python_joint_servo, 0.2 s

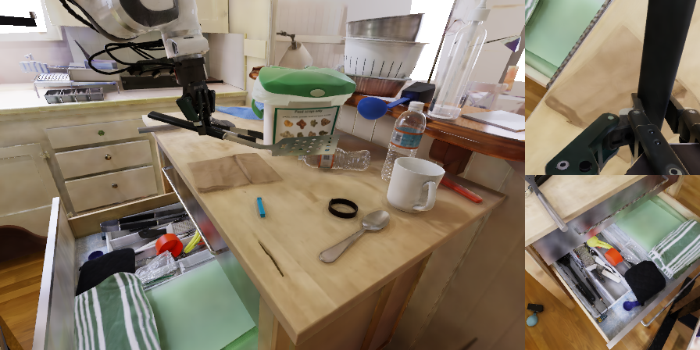R joints -24 6 17 -122 -17 132 71, 571 -101 100, 7 -18 -98, 92 38 0, 27. Camera 197 -634 310, 66 58 -47, 68 -73 4
arm.servo_j([-0.414, 0.102, 0.300, -2.133, -0.291, 2.312, 1.234])
arm.gripper.move(0.027)

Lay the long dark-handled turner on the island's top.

arm.servo_j([-0.426, 0.225, 0.278, -2.036, -0.342, 2.349, 1.189])
arm.gripper.move(0.000)
